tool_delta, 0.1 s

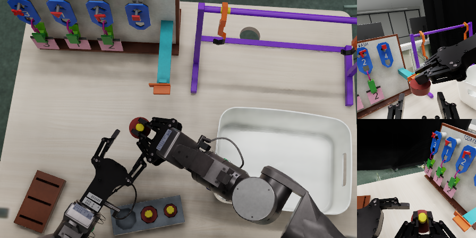R -70 792 217, -77 33 55, 53 -14 83, 15. L -94 823 193, 53 -13 84, 84 17 -51, 57. Camera 975, 0 96 28, 100 0 0

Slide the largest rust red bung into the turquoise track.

R500500500500500500485 L499500516499500501501
